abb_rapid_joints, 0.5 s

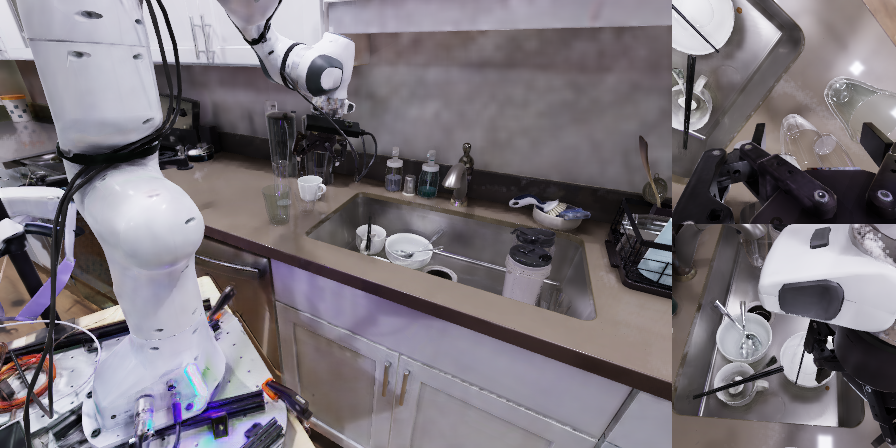R joints 10 3 16 -124 14 126 -44, 469 277 176, -11 20 -97, -88 44 19, 87. Camera -12 -485 486, 51 71 -47, 81 -59 -1
MoveAbsJ [9.7,2.6,16.1,-123.6,14.5,125.6,-44.3], vmax, fine, tool0;
g_MoveTo 87.2;

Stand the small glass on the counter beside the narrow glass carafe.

MoveAbsJ [9.5,0.2,16.0,-125.8,16.7,124.7,-45.8], vmax, fine, tool0;
g_MoveTo 87.6;
